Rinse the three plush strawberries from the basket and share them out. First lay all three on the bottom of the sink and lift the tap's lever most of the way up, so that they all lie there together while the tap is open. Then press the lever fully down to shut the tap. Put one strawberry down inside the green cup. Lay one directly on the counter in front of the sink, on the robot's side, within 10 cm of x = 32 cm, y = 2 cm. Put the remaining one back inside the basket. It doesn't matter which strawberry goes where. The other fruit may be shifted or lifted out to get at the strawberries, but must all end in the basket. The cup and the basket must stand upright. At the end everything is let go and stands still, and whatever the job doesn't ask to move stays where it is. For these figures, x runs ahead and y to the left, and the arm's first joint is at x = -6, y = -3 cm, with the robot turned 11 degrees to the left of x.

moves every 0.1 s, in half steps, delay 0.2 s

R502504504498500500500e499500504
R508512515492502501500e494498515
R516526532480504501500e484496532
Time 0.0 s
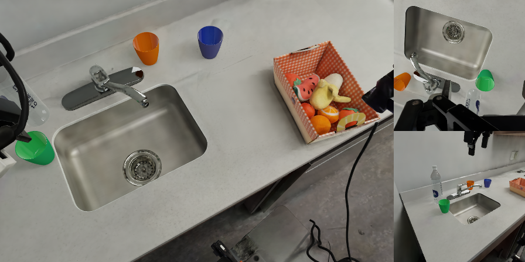C564 R437595283504597525429521433088e534530197

R527544551468506502500e473494554
R537562572454508506500e462492578
R548574591445512509500e450496601
R558584609439514512500e443500622
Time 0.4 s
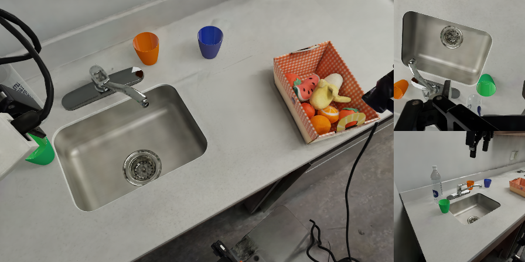C564 R441599287504598517427515433088e532529201

R568594622436518516500e435508641
R582604635434520523500e433520654
R597612643437524528500e432532664
R616616650444526531500e435548668
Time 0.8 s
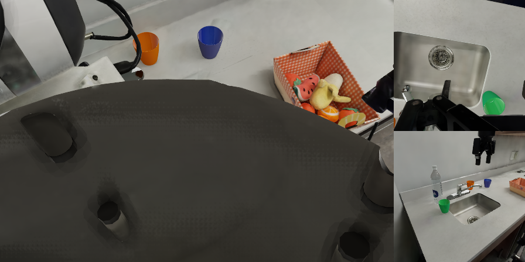C564 R452613302497599488421490439088e527529216

R637618656452530534500e439562671
R660618659464532535500e447576670
R684614660478532535500e455590665
R706606657492530531500e464602658
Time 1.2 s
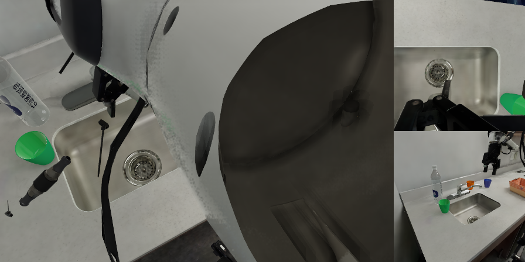C564 R473632323476590463417461459088e519535238

R723594649505526526500e471612649
R736580639516522516500e480622640
R740562629525514507500e484628629
R737544615532504498500e491632616
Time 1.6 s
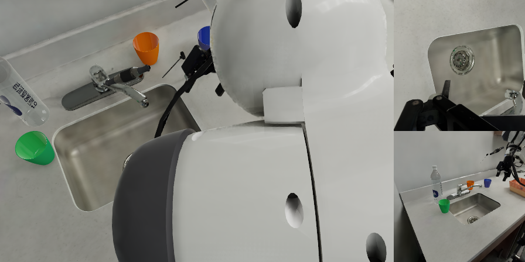C564 R506649345454582466420446476088e515547259

R723524603537492489500e495634603
R703510593538482483500e500632591
R678498582535472477500e502630578
R651490573533464474500e505626568
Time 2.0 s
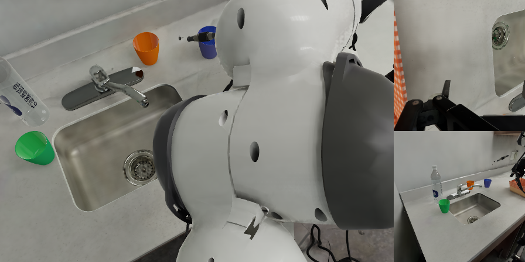C564 R540655359451585483419448474088e515561273

R621488563526460470500e505620558
R594490557522456471500e506612548
R569494548517454472500e507602537
R549498540511456474500e508590531
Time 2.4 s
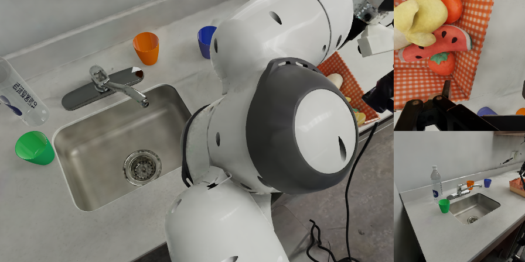C564 R567653371463593497419466452088e515578283

R534500532507462479500e509576523
R523502523504468483500e510560517
R516500512500476488500e510542513
R511498505499486494500e509526507
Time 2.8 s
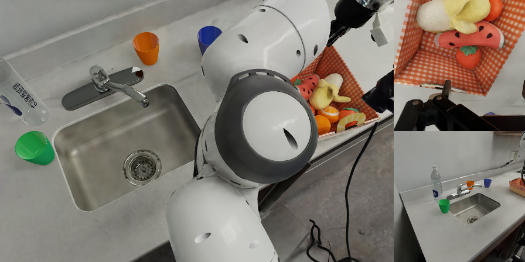C564 R574652378475597498427480435088e515590287

R506494501500492498500
R506492499
R504490499
R504492498
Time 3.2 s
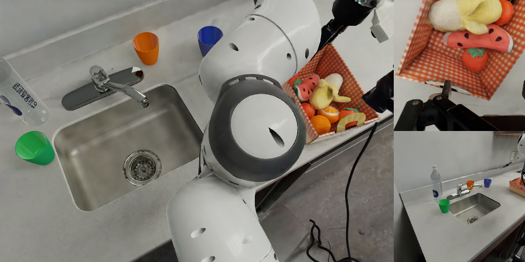C564 R575653379479598497430483430088e516594288

R504494498
hold
hold
hold
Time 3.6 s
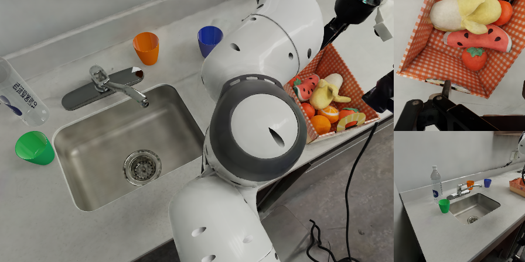C564 R576652379479598497431483429088e516594288

hold
hold
hold
hold
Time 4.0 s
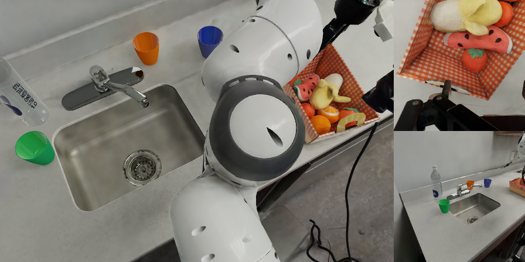C564 R576653379479598497432483429088e516595289

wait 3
R494528501499502510475
R490558501499504520475
R490570501497506525476
R492586501498508529491
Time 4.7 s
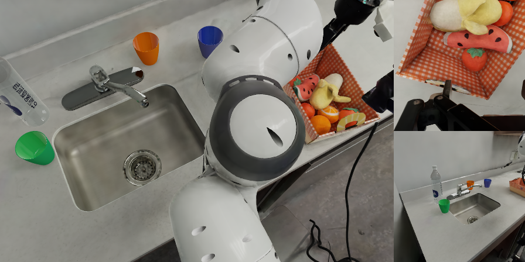C564 R575653379477597497432482429079e517595289

R490590501496508531500
R488574504497508527500
R482572504495508527500
R477568507495508527500
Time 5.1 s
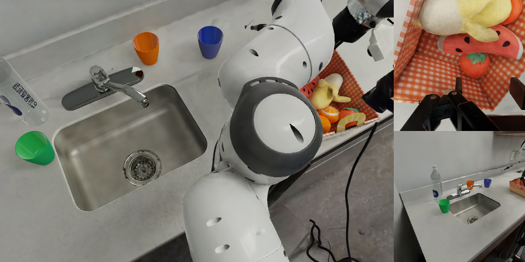C564 R575666378464593497433472431063e522598290

R475550509497506521500
R473544510497508521500e534504502
R471536510496508519500e530500500
R467532512496508517500
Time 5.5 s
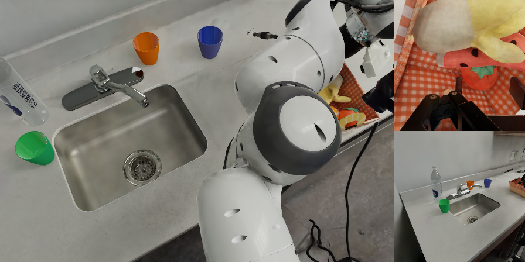C564 R573676378453588497436463432063e528602291

R474516515498508512500
R478510517499508508500
R480508519501506504500
R480508519500506502500
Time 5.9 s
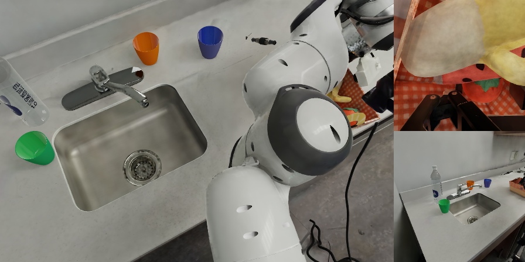C564 R570682377446584496439457434063e531604291

R480512519500506502500
R480514519500506500500
R480516519500508500500e498488498
R482516518500508500500e496488499
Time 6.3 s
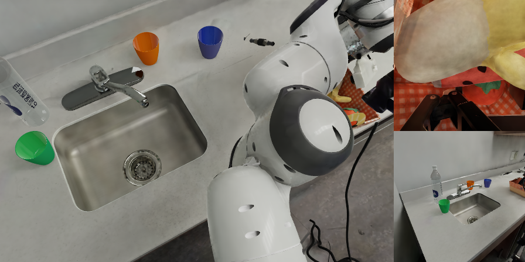C564 R569684377445583495439457433063e531604291

R484510514500506500500
R487500510498506498500
R491494507498506498500
R491492507498506498500
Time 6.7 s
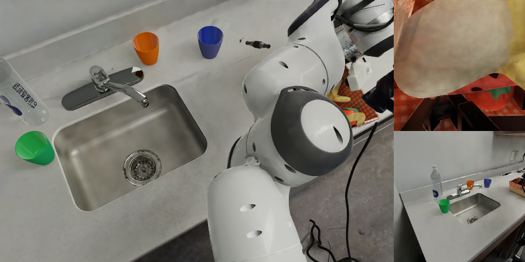C564 R568687378445583497439457434063e531605291

R491492507498506498500
R491492507
R491490505
R491490505
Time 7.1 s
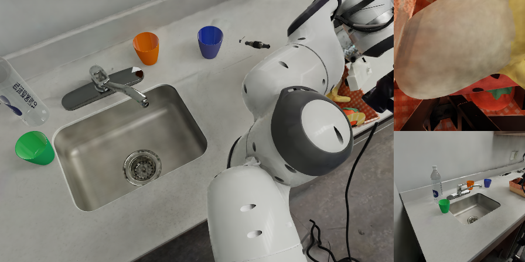C564 R568687379445584497438457434063e531605291

R492492503
R496496501
hold
R499504496
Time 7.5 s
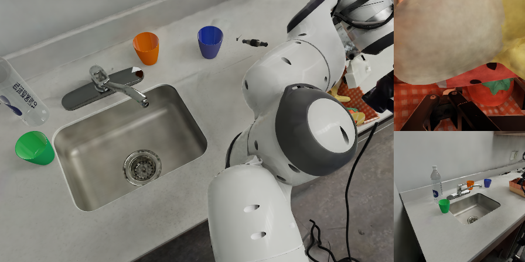C564 R567686380445584498437457435063e531603291

R501504496
R501504496
R501504496
R501504496
R500504498
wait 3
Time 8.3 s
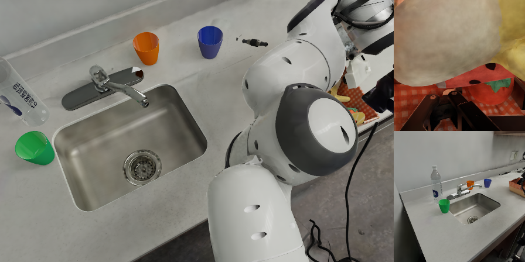C564 R566686380445583498437457436063e531603291

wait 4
R502500500500498500460
R502500500500498500460
R502500500500498500460
R504500499500498500460
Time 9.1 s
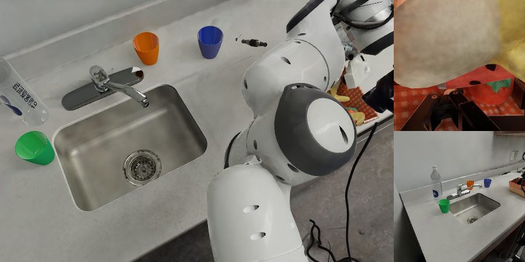C564 R566686379445583498437457436053e530603291

R504502499500498500460
R504502499500498500460
R504502499500498500460
R504502499
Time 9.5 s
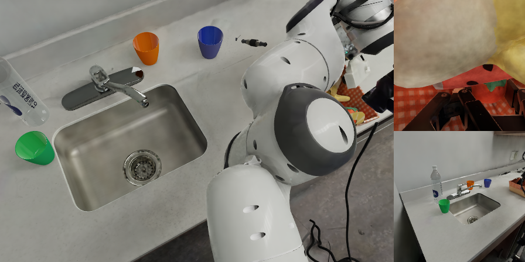C564 R566686379445584498437457436044e530603291

hold
hold
hold
hold
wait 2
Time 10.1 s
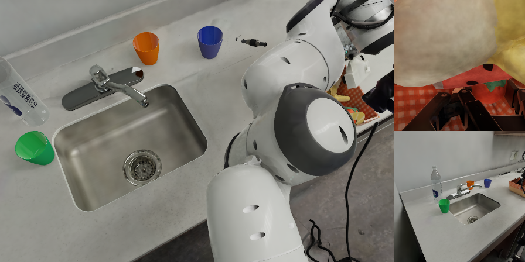C564 R566686379445584498437457435044e530603291

hold
R500472498
R497440494
R491400491
R482366488500500498490
R453350478503496494490
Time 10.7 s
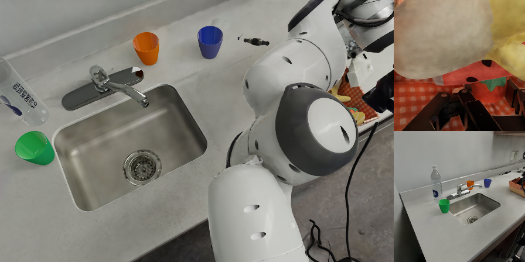C564 R567684379446584497438457435044e530602291

R425346463504494487490
R427386465505496491490
R414420457505498495490
R411448449506498497490
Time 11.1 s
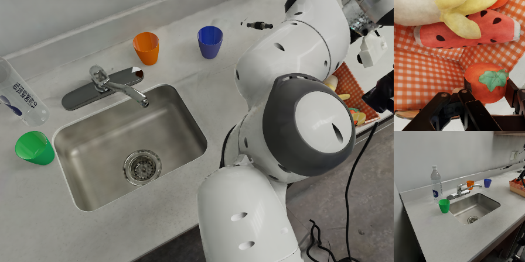C564 R565665378452587494438461432044e525595290

R412460441505496495490
R429468449
R423468449506498497490
R419468448508498497490
